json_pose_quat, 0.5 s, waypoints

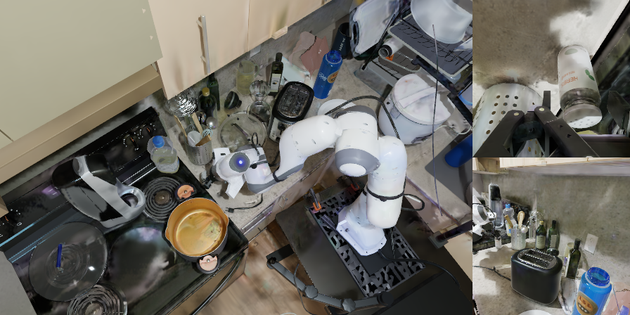R 437 493 46, 38 21 -90, -49 87 0, 62. Camera -120 665 1344, 40 -22 -89, -47 -88 1
{"arm": {"position": [0.437, 0.493, 0.046], "rotation": [0.215, -0.245, 0.944, 0.055], "gripper": 0.062}}

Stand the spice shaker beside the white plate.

{"arm": {"position": [0.449, 0.503, 0.030], "rotation": [0.222, -0.240, 0.943, 0.055], "gripper": 0.063}}
